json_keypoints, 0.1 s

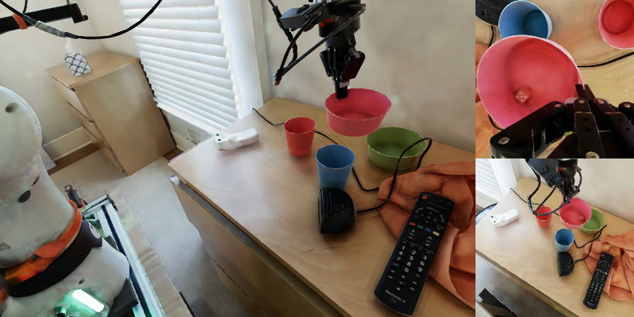R 586 -76 173, -7 -17 -98, 40 90 -18, 3. Camera 136 -391 441, 38 70 -61, 79 -58 -18
{"arm": {"points": [595.3, -56.0, 291.0, 582.0, -86.2, 175.1, 591.0, -65.9, 171.0]}}

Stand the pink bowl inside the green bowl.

{"arm": {"points": [636.3, -69.7, 267.1, 623.2, -99.3, 151.1, 631.1, -81.3, 147.4]}}
